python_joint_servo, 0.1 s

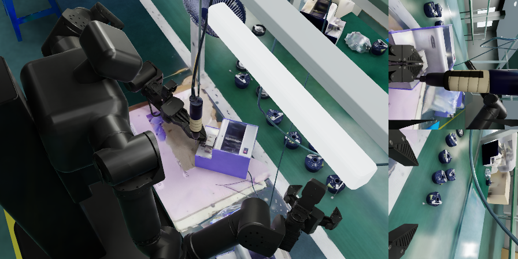R joints 2 -24 -34 -120 9 57 68, 489 -440 159, 75 32 -57, 40 -92 0, 108. L joints -49 58 -101 -113 42 -21 2, 312 -47 102, 33 -92 -19, -94 -34 0, 3. Camera -82 -717 1238, 28 51 -82, 88 -48 0
right.servo_j([0.028, -0.418, -0.592, -2.094, 0.165, 0.991, 1.194])
right.gripper.move(0.108)
left.servo_j([-0.848, 1.012, -1.766, -1.970, 0.727, -0.364, 0.033])
left.gripper.move(0.003)

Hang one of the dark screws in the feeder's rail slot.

left.servo_j([-0.848, 1.011, -1.768, -1.970, 0.724, -0.368, 0.034])
left.gripper.move(0.016)
